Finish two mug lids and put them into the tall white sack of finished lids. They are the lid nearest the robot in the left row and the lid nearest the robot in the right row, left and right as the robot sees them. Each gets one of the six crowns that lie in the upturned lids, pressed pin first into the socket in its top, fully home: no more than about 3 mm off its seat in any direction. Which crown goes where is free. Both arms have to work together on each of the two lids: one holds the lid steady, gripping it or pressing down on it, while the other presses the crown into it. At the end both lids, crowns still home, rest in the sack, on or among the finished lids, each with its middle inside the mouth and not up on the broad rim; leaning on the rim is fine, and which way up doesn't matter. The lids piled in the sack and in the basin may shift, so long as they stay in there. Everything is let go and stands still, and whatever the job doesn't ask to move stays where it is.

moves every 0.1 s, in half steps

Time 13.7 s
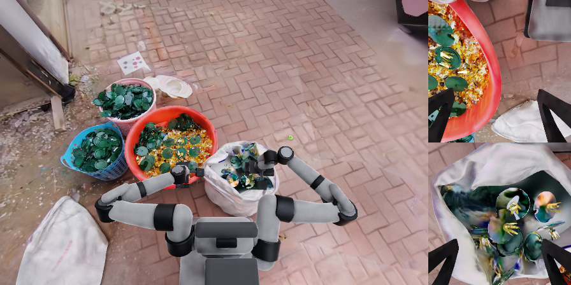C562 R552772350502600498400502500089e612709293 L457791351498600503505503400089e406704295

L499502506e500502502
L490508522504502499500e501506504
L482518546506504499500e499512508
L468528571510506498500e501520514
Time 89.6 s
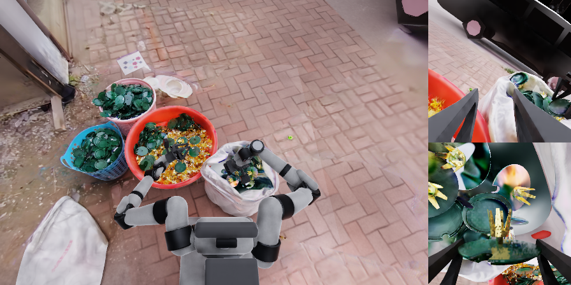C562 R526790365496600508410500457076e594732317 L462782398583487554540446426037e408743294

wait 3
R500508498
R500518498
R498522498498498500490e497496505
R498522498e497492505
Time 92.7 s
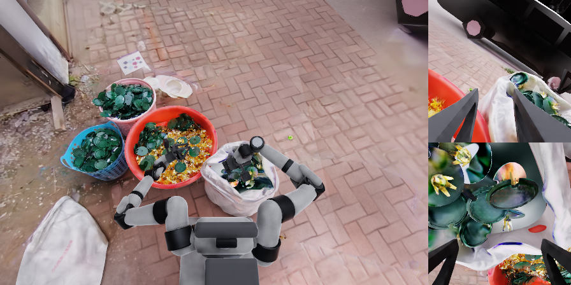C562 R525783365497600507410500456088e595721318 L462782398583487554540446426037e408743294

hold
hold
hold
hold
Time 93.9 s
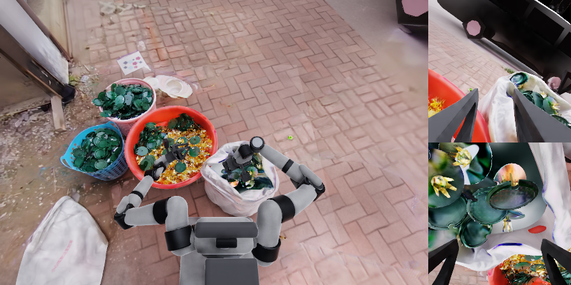C562 R526783364497600507410500456088e595721318 L462782398583487554540446426037e408743294

done
